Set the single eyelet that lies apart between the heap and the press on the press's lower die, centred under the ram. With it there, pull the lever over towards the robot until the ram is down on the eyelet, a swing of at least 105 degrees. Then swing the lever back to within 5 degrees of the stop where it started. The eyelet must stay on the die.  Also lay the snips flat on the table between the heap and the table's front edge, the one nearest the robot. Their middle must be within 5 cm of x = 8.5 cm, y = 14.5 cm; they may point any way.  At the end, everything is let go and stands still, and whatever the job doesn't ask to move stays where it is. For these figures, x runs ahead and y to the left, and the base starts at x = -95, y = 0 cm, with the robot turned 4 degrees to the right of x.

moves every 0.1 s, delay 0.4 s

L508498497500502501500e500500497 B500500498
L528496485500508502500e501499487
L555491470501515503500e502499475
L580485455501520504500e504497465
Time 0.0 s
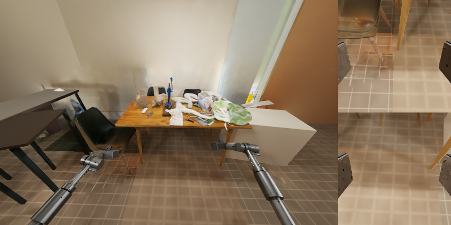C530 R601672415499570571600499503078e609629270 L392676398501567574600498501078e389630249 E500530

L597477440502524503500e506495459
L606467429503526500500e509492454
L605458421504526498500e511490453
L599449420505524495500e512488455
L583445425504520493500e513487459
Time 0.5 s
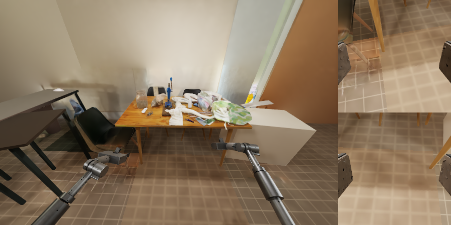C530 R601671415499570571600499503078e609629270 L421668385516564575597504476078e390629239 E500530

L565446436504516493500e513487466
L544456452503512493500e510489474
L524475471501507496500e506493484
L508492489e502497493
L502501497
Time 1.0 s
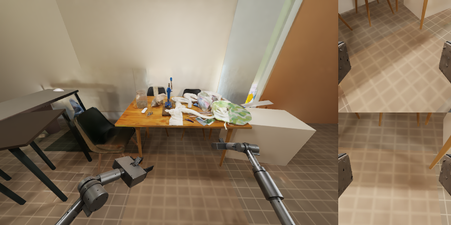C530 R601671415499570571600499503078e609629270 L473639347552554566578502437078e396624218 E500530

L501503498
L500503498
L500503499
L500502498
hold
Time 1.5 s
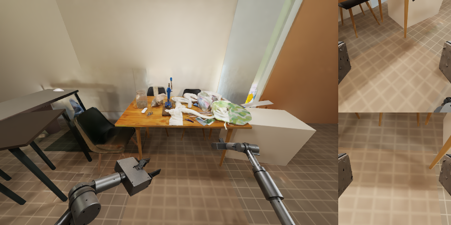C530 R601671415499570571600499503078e609629270 L483629337560550563572500431078e399622212 E500530

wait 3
R496495504501500501500e501499502
R487481513505498503500e506498507
R474463525509496505500e511496513
R462446533513495507500e517494520
R450432536516493510500e522491525
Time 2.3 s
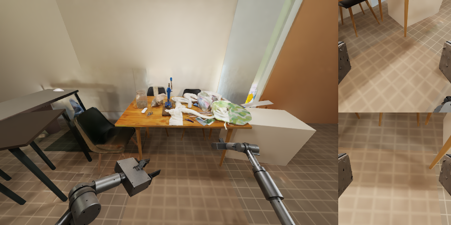C530 R601671415498570571600499503078e609629271 L482630337560550563572500431078e399622212 E500530

R441422534516490512500e525488530
R435416528516489514500e528483535
R431413519515488516500e532479536
R432417508513486517500e533474537
R436422499510485517500e535470537
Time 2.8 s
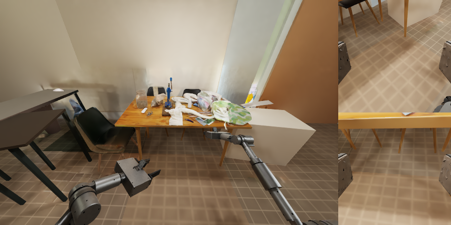C530 R580645430482552583598512514078e617626280 L482630337560550563572500431078e399622212 E500530

R444431491507486517500e535465536
R454440487504487517500e535462533
R466451486500488517500e533459529
R478458488497491516500e532457526
R490465492495493515500e530456521
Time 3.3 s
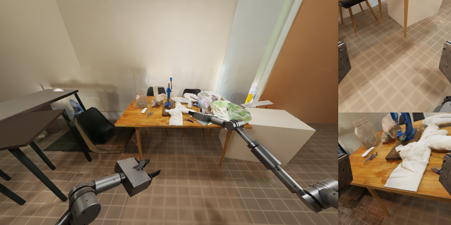C530 R544602434448521583583538542078e633612299 L482630337560550563572500431078e399622212 E500530

R499470496494495513500e527457517
R508475500493497512500e525459512
R514478503493499511500e522463507
R516482505493500511500e518469504
R516485506495501508500e514475502
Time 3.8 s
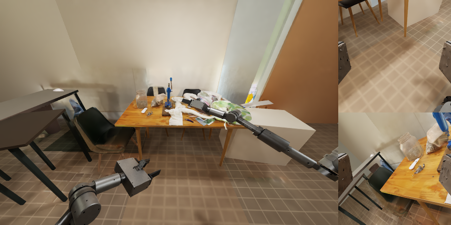C530 R530578427430504572558563552078e650591313 L482630337560550563572500431078e399622212 E500530

R514489506496501506500e510481501
R509492504499501503500e506489500
R503498501e502496500
hold
hold
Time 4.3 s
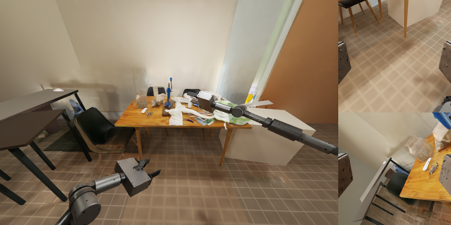C530 R536568429429500570543579543078e660575317 L482630337560550563572500431078e399622212 E500530

hold
hold
hold
hold
Re502493502 B505500500
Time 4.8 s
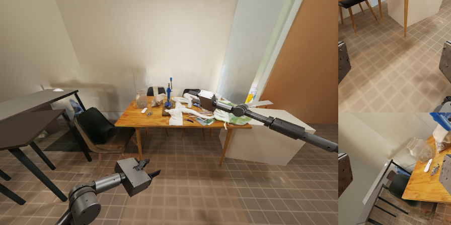C530 R538568430430499571542581542078e661572317 L482630337560550563572500431078e399622212 E500530

Re502493502 B510501500
B515502500
B518502500
B518502500
B518502500
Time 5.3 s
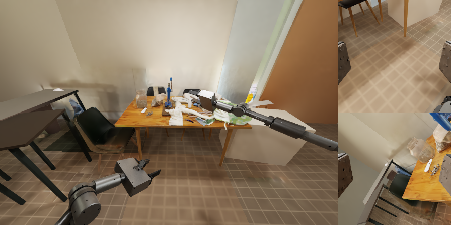C530 R538567430430499571541581542078e661571318 L482630337560550563572500431078e399622212 E500530

B518502500
B518503500
B518503500
B519503500
B519503500
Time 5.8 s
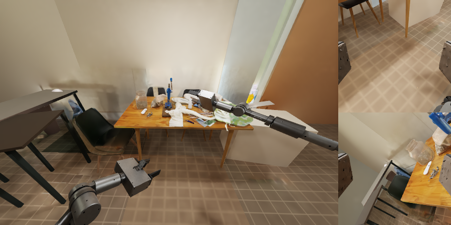C530 R539565430432499573543581541078e659568315 L481627338561550561571500429078e394619215 E500530

B519502499
B518502499
B518502500
B518503500
B518503500
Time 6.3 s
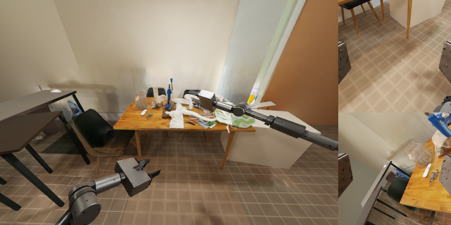C529 R540567431431499572542581541078e662571317 L483630339561550562571500430078e398622215 E500530

B518503500
B518502499
B519502499
B519502500
B519503500
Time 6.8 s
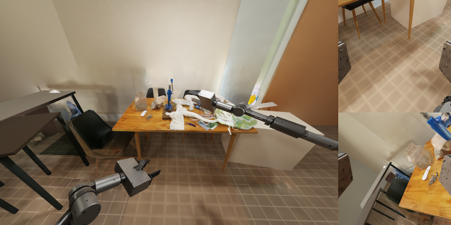C530 R538567431431499573543581541078e660571316 L481630339561550561571500429078e395622215 E500530

B518503499
B518503499
B518502500
B518502500
B518502500
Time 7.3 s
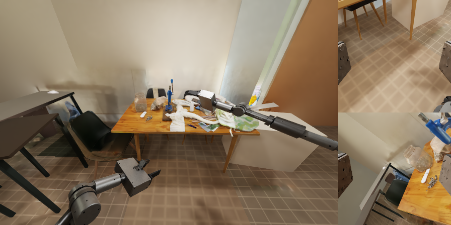C530 R538569429431499572542581541078e659572314 L481631337561550562571500430078e395623213 E500530

B518503500
B519503499
B519503499
B519502499
B518502500
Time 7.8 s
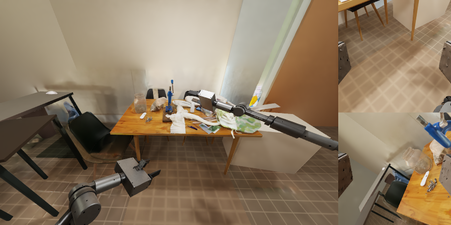C530 R537566430431499572543581541078e658570315 L480629338561550561571500430078e394621214 E500530

B518502500
B518503500
B518503500
B518503499
B518503499
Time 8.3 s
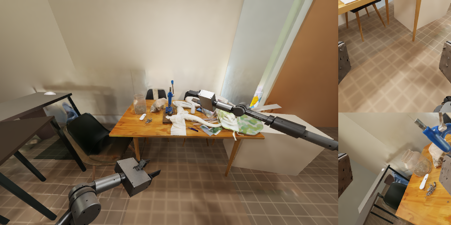C529 R540565432432499573543581541078e661568316 L482627340561550561571500429078e396619217 E500530

B518502500
B519502500
B519502499
B519503499
B519503500
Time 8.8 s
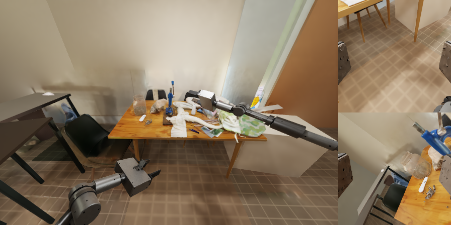C530 R540572430431499573543581541078e661575315 L483634338561550561571500429078e397626215 E500530

B518503500
B518502500
B518502500
B518502499
B518503499
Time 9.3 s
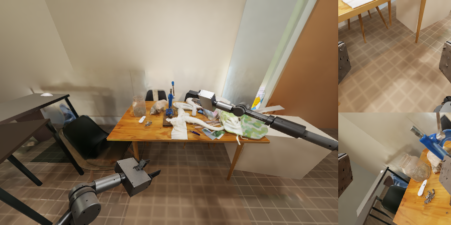C529 R539568433431499572542581542078e662571318 L483630340561550562571500430078e398622216 E500530

B518503500
B518503500
B519502500
B519502499
B519502499
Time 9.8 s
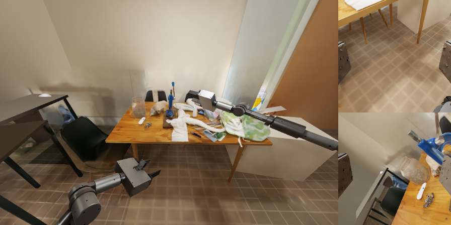C530 R538568429431499572542581541078e660571315 L481631337561550562571500430078e396622214 E500530

B518503500
B518503500
B518503500
B518502500
B518502499
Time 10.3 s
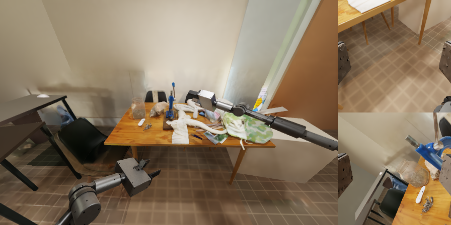C529 R537567432432499573543581541078e657571316 L479630340561550561570500429078e392622217 E500530

B518502499
B518503500
B519503499
B519503500
B519502500
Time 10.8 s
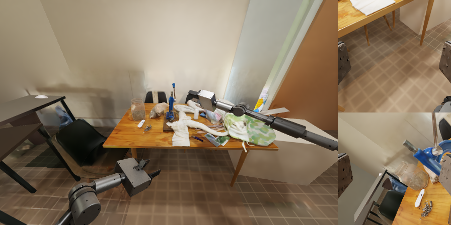C530 R541569427432499573543581541078e661572311 L483631336562550561570500429078e396623213 E500530

B518502499
B518502499
B518503500
B518503500
B518503500
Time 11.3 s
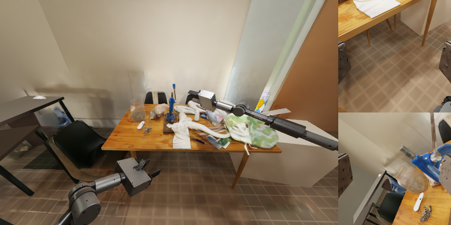C530 R539571433432499573543581541078e660574317 L481633341561550561571500429078e395625218 E500530

B518502499
B519502499
B519502500
B519503500
B518503499
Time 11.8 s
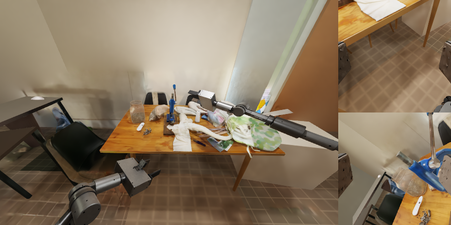C529 R538565429431499573543581541078e660568314 L481628337561550561571500429078e395619213 E500530

B518503499
B518503500
B518502500
B519502500
B519502499
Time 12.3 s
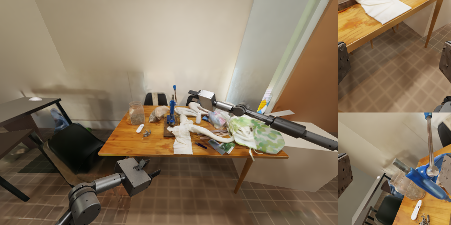C529 R535566431432499573543581541078e656570315 L478629339561550561571500429078e391621216 E500530

B519503500
B518503500
B518503499
B518502499
B518502500
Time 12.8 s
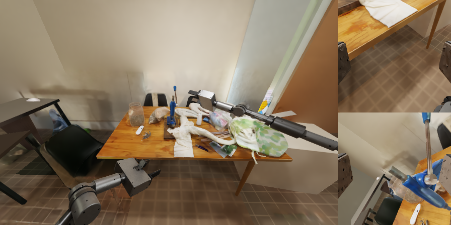C530 R540568431431499573543581541078e661572316 L483631339561550561571500429078e396622216 E500530

B518502500
B518503499
B518503499
B518503499
B519502500
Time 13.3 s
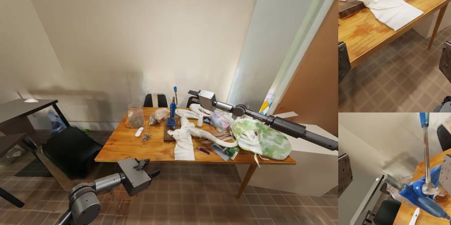C531 R539568424432499574543581541078e659571307 L480630333562550561570500428078e393622210 E500530

B519502500
B519502499
B518503499
B518503500
B518503500
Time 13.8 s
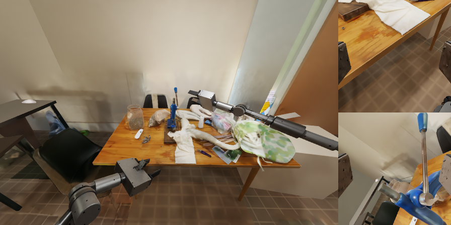C529 R542569434432499573543581541078e663573319 L484632343561550561571500429078e398624220 E500530

B518502500
B519502500
B519502499
B519503499
B518503500
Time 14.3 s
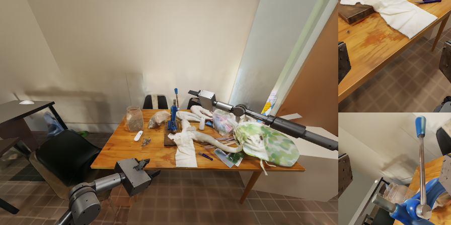C530 R539567430431499572542581541078e661570316 L482629338561550562571500430078e397621214 E500530

B518503500
B518503499
B518502500
B518502500
B518502499
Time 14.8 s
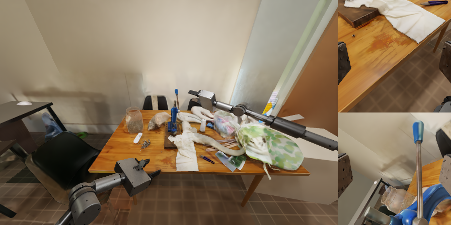C530 R537569429431499572542581541078e659573315 L480632337561550562571500430078e395624213 E500530

B518503500
B519503500
B519503500
B519502499
B518502499
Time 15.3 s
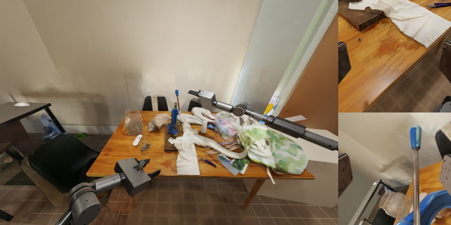C529 R537565433431499573543581541078e658568318 L479627341561550561571500429078e393619218 E500530

B518502500
B518503500
B518503499
B519503499
B519502499
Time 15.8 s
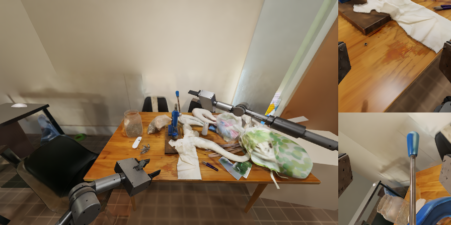C530 R533567427432499573543581541078e654570312 L475629336561550561571500429078e389621213 E500530

B519502500
B518502500
B518503500
B518503500
B518503500
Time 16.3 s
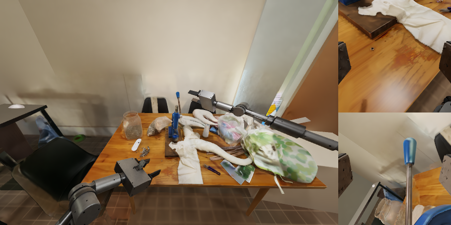C529 R537565431433499574543581541078e656569313 L478628340562550560570500428078e390620218 E500530

B518503499
B518502499
B518502500
B519502500
B519503499
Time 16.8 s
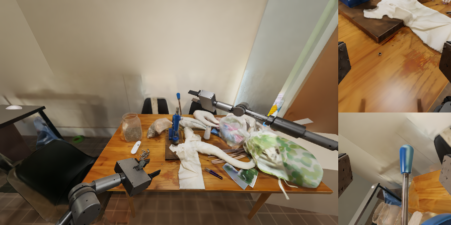C529 R537564430432499573543581541078e658567315 L480626338561550561571500429078e393618215 E500530

B519503499
B519503500
B518502500
B513502500
B508501500
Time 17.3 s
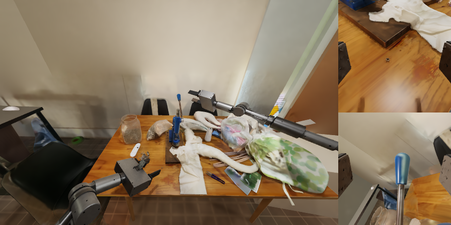C530 R539566429432499573543581541078e659569313 L481628337562550561570500429078e394620215 E500530

hold
hold
hold
hold
Re502494502 L503502501501500499500e499500500
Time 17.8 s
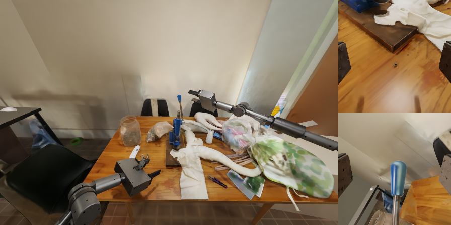C529 R539566430431499572542581542078e661570316 L482629337561550562571500430078e397621213 E500530

Re502494501 L509507504503501497500e498499499
L515513506505502496500e497499499
L518518508506502494500e496499500
L517522509506501493500e495499499
L511525509507499493500e495499499
L505525508507497493500e494498498
L500523506505497494500e495499498
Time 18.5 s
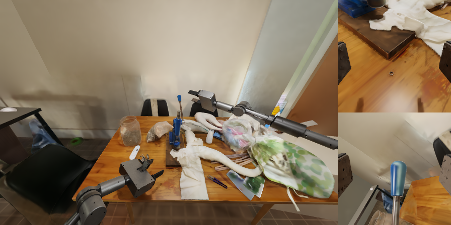C529 R539566429431499572542580542078e662569316 L488632339564543563570500429078e397621212 E500530

L497518504504497496500e497499499
L497511503502497497500e498499499
L499504501e499500500
hold
hold
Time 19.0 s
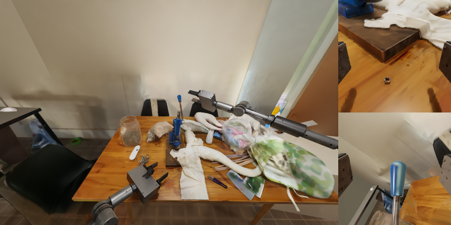C529 R539566429431499572542581542078e662568316 L492644343567527569572500431078e395620212 E500530

hold
hold
Re501495501 L500502501500500500460
Re501495501 L500503502500500500460
L500503502500500500464
L500502502500500500480
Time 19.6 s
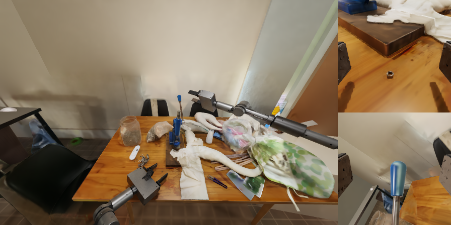C529 R539566429431499572542581542078e662568316 L491647344566525571573500432078e394620212 E500530

L501502502500500500493
L501502502
L501503502
L500503502
L500502502
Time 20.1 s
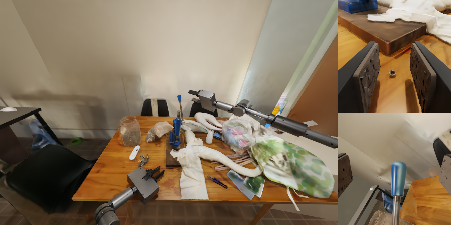C529 R539566429431499572542581542078e662567316 L491648345566525571573500432025e394620213 E500530

L501502502
L501503502
L500503502
hold
hold
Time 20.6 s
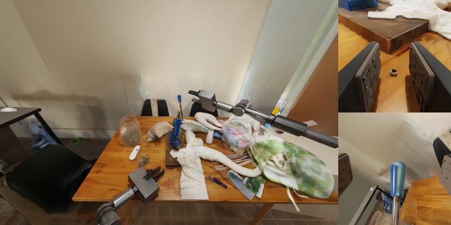C529 R539566429431499572542581542078e662567316 L492650346566525571573500432024e394621214 E500530

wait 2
L501501501
L501502501
L501503501
L502503502
L502503502
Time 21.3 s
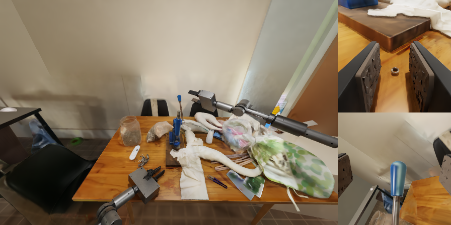C529 R539566429431499572542581542078e662567316 L492651346566525571573500432024e394621215 E500530

hold
L500502500
L500503500
L500503500
hold
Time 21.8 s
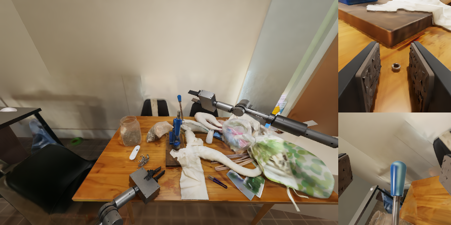C529 R539566429431499572542581542078e662567316 L492653347566525571573500432024e394622216 E500530

hold
hold
hold
L501502499
L501503499
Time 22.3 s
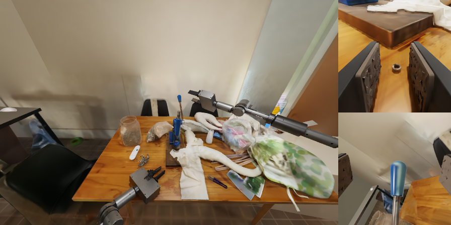C529 R539566429431499572542581542078e662567316 L492653347566524571573500432024e394622216 E500530

L501502499
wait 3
L500501500500501500495
L500501500500501500495
L500501499500500500494
L500500500500500500494
L500500500500500500494
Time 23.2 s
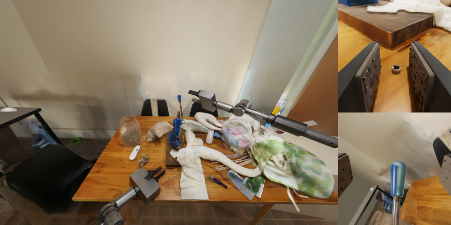C529 R539566429431499572542581542078e662567316 L493653347566524571573500432022e394622216 E500530

L499500500500500500494
L500500500500500500495
L500500500500500500495
L500500500500500500495
L500500500500500500495
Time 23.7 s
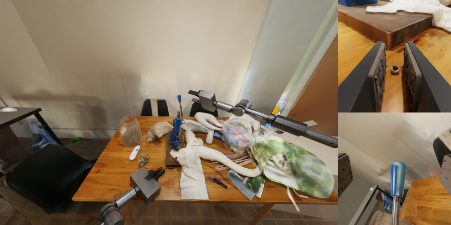C529 R539566429431499572542581542078e662567316 L493653347566524571573500432013e394622217 E500530

L500500500500500500495
L500500500500500500495
L500500500500500500507
L500494500
L500488500
